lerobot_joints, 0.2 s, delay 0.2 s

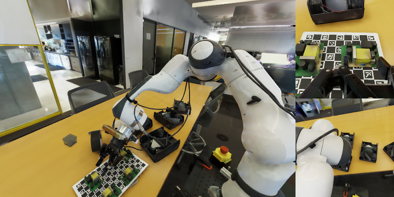R joints -26 50 44 -117 48 147 50, 519 316 55, -10 83 -55, 99 7 -8, 49. Camera 117 462 603, 59 -68 -42, -74 -67 4
{"j1.pos": -26.0, "j2.pos": 49.9, "j3.pos": 43.5, "j4.pos": -117.0, "j5.pos": 48.0, "j6.pos": 147.0, "j7.pos": 50.5, "grip.pos": 59}

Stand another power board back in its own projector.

{"j1.pos": -23.7, "j2.pos": 52.4, "j3.pos": 43.2, "j4.pos": -115.6, "j5.pos": 48.5, "j6.pos": 151.0, "j7.pos": 49.9, "grip.pos": 58}
